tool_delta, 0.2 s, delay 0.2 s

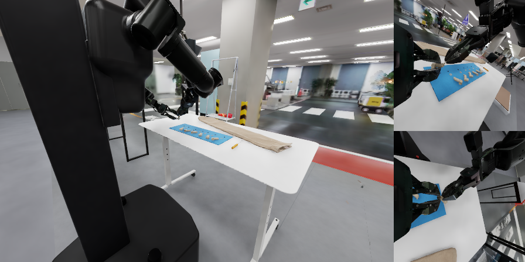R -132 259 1116, -46 77 45, 79 13 60, 12. L -154 283 1141, 88 42 -21, -47 79 -39, 15. Camera 361, 0 33 94, 100 0 0

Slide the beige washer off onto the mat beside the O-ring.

R478506497496496495497 L500500500500500500485
